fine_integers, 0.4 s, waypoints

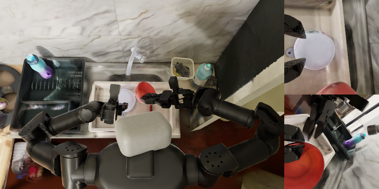R 347 1 180, 16 89 -42, 81 -36 -45, 4. L 338 131 110, 45 -5 -89, -13 -99 -1, 47. Camera 28 -10 1215, 31 1 -95, 1 -100 -1
34670,116,18029,-19022,-8765,-7693,411,33778,13082,11007,30276,-2051,7278,4673

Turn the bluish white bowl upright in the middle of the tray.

34670,116,18029,-19027,-8759,-7694,0,27952,12348,9666,31125,-377,4337,4538
